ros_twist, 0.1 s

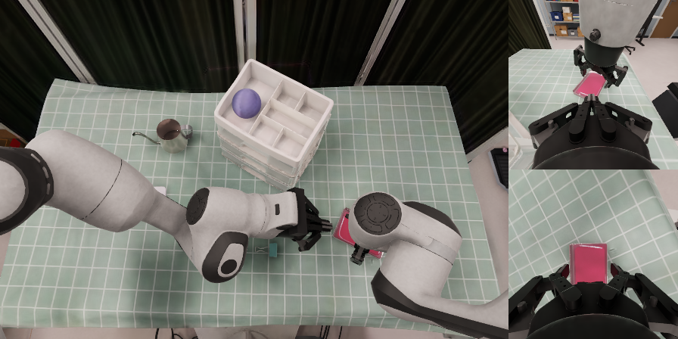R 340 -340 26, 8 -25 -97, -88 44 -18, 85. L 353 -227 74, 2 -82 -58, -100 -3 1, 1. Camera 175 -64 878, 37 0 -93, 1 -100 0

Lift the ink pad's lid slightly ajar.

right_twist: {linear: {x: 0.010, y: -0.005, z: -0.007}, angular: {x: 0.09, y: 0.16, z: 0.01}}
right_gripper: {position: 0.085}
left_twist: {linear: {x: 0.000, y: 0.000, z: 0.000}, angular: {x: 0.00, y: 0.00, z: 0.00}}
left_gripper: {position: 0.000}
